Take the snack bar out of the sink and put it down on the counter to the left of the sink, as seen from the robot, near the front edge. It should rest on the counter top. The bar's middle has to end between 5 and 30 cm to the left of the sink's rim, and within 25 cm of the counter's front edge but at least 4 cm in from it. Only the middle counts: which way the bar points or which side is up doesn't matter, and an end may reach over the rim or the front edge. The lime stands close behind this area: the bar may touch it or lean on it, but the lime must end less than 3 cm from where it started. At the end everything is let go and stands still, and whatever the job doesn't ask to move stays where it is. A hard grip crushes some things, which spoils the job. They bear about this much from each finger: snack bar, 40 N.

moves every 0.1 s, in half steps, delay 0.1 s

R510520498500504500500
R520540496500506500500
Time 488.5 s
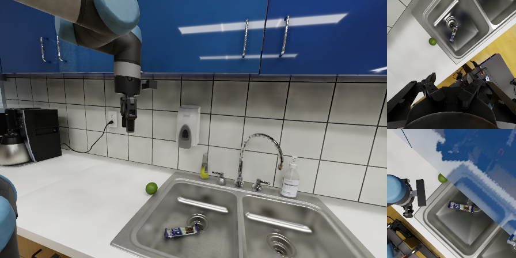C510 R443528371498600500554501416085

R540578500500510500500
R559610503498512499500
R579640513498512499500
R594662523498514499500
R604672534498514499500
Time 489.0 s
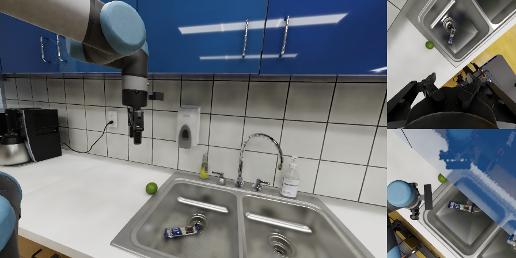C510 R451542373499600501549501413085

R610678544497514501500
R612678554499514502500
R613678561499514502500
R612678567499514502500
R609680573498514499500
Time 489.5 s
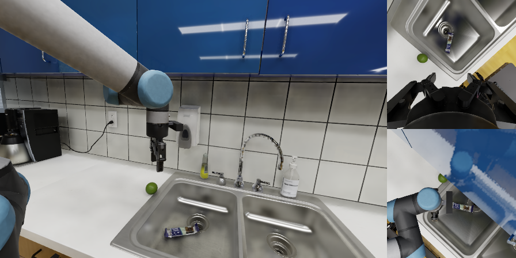C510 R469567381499600501543501410085

R605682575498514499500
R602682578498514499500
R596686575498514499500
R588690574500514500500
R573682559500514500500
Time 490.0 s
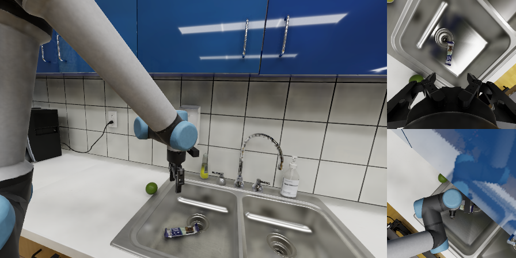C510 R484594393500600500537500407085

R556672548500514500500
R538644530500514500500
R524618519498514499500
R513580509498510499500
R505550503498508499500
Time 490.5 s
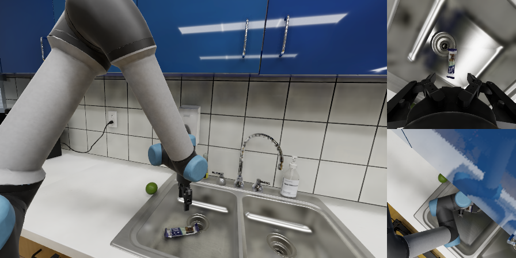C510 R491616399500600500530500405085

R502528501
R498514499
R498508499
R498506499
R498504499
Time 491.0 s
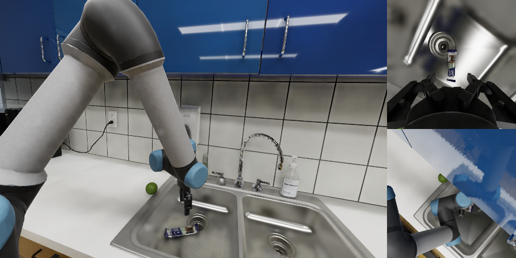C510 R492619399501600500528500404085

hold
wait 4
R499522497
R497544496501502503500
R498576495
R496602494499504502500
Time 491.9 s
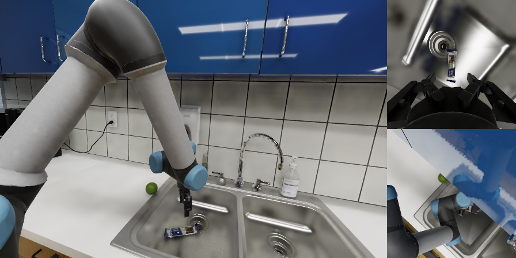C510 R492622399500600500528500404085

R496620494
R496632494500506500500
R498616495
R499600497
R499572497
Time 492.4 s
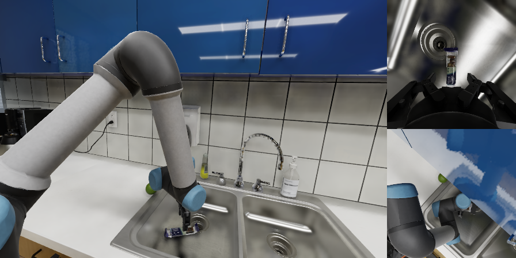C510 R491640399500600500526500403085

R501552498
R501532498
R501518498
R501510498
R501504498
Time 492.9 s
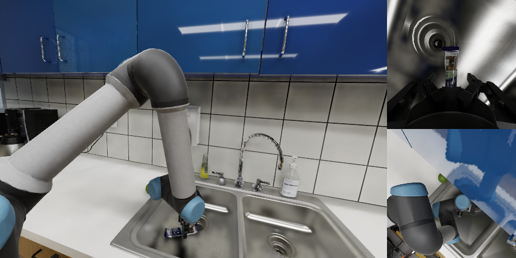C510 R491646399500600500525500403085

hold
hold
hold
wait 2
R500498500500500500460
R500498500500500500460
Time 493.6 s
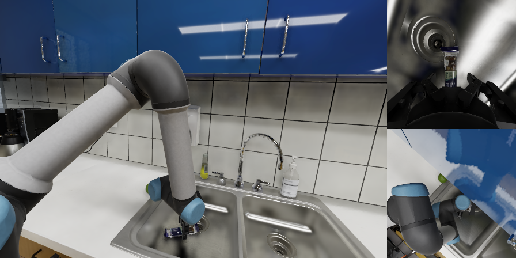C510 R491646398500600500525500403085

R500498500500500500460
hold
R500498500500500500460
R500498500500500500460
R500498500500500500460
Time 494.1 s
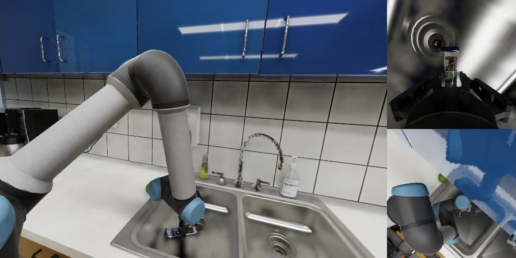C510 R491646398500600500525500403045

R500498500500500500460
R500498500500500500465
R500498500500500500478
R500484500500500500478
R500470500500500500478
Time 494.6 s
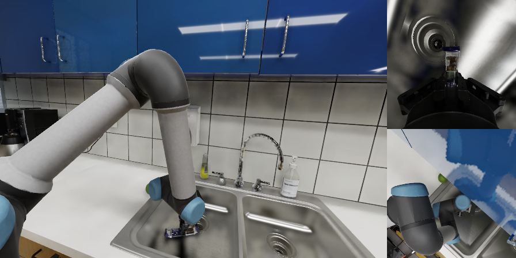C510 R491646398500600500525500403022

R500436500
R500406500
R500368500
R500340500
R498320499
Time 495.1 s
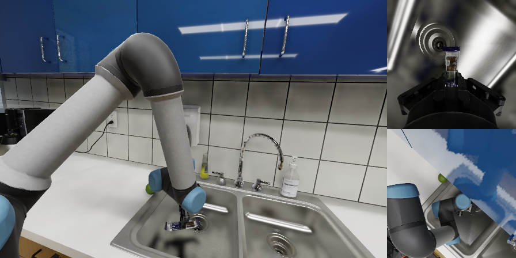C510 R491633399500600500525500403022

R495310497
R473310495
R453314492
R412340487
R378366481
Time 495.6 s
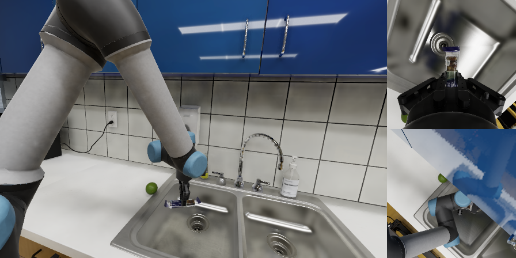C510 R488605398500600500525500403022

R346406476
R326438473
R313464471
R305482469
R302492470
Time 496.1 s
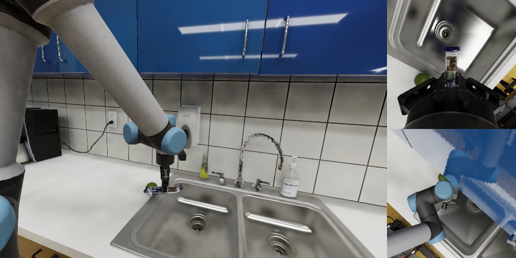C510 R464593395500600500525500403022

R301498469
R301506469
R301510469
R305528469
R307542470
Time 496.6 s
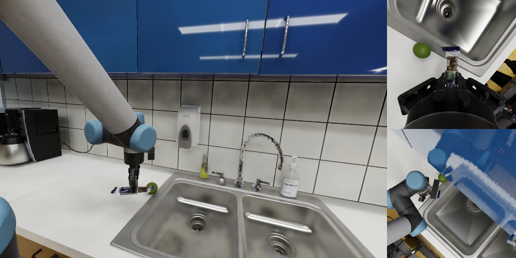C510 R434593390500600500525500403022

R332566474
R353586476
R393594482
R426598487
R455584491
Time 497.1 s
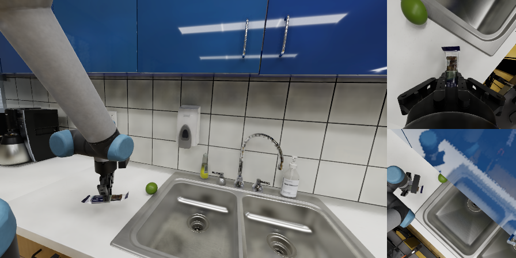C510 R412604387500600500525500403022

R474572494
R487554495
R493540496
R495528497
R496518498
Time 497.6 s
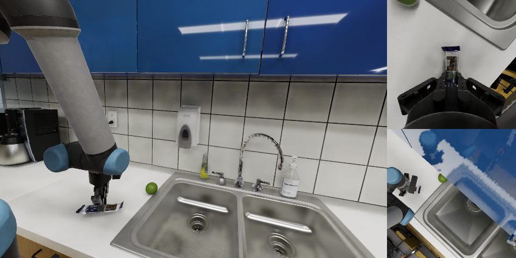C510 R409612387500600500525500403022

R498512499
R498508499
R499506497
R499506497
R499504497
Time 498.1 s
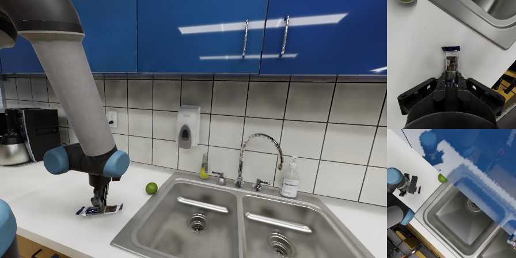C510 R409613386500600500525500403022

hold
hold
hold
R500498500500498500540
R500496500500498500540
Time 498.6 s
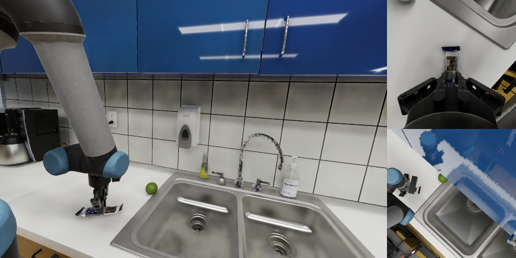C510 R409614386500600500525500403022

R500494500500500500540
R500492500500500500540
R499478502500500500540
R501464503500500500540
R501432503500500500525
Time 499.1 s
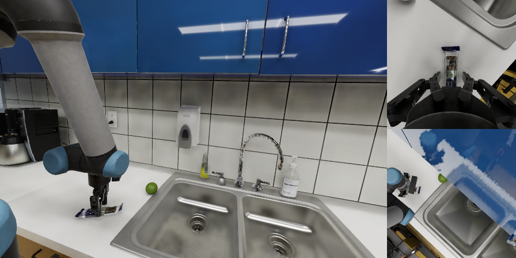C510 R409613386500600499525499403062

R502404505500500500522
R502380505502500501516
R502364505
R502372505
R500386504
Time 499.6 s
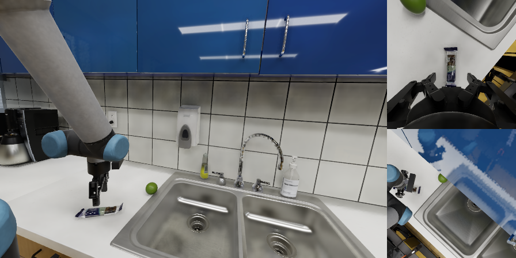C510 R409598386500600499526499403085

R500418504
R502446505
R502468505
R502482505
R502488505
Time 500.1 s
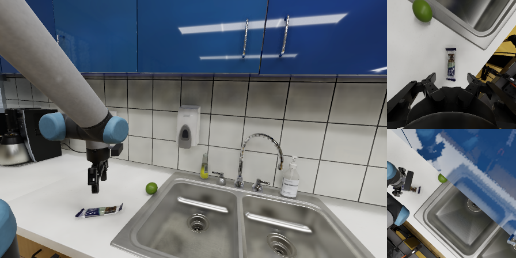C510 R408589386500600499526499403085

R502492505
R502492505
R503496504
R501498503
hold
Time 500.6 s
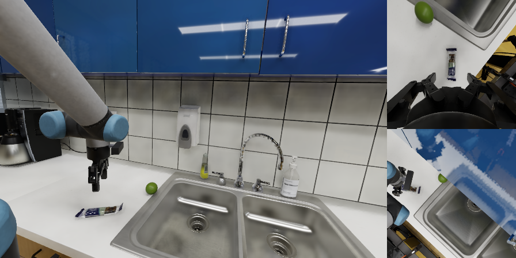C510 R409587386500600500526500403085

hold
hold
hold
hold
hold
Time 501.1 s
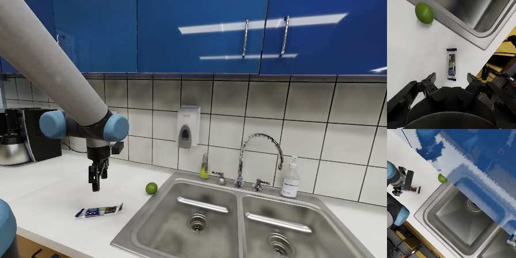C510 R409587386500600500525500403085

hold
hold
hold
hold
hold
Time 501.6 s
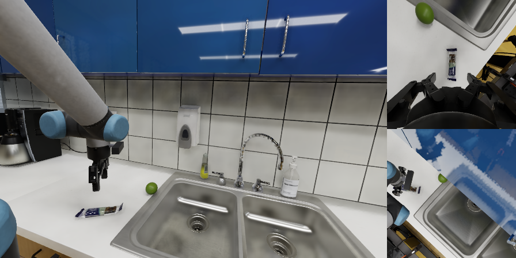C510 R409587387500600500525500403085

hold
hold
hold
hold
hold
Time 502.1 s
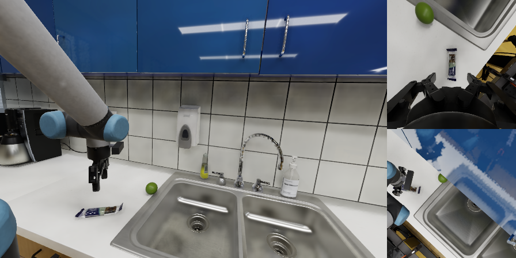C510 R409587386500600500525500403085

done
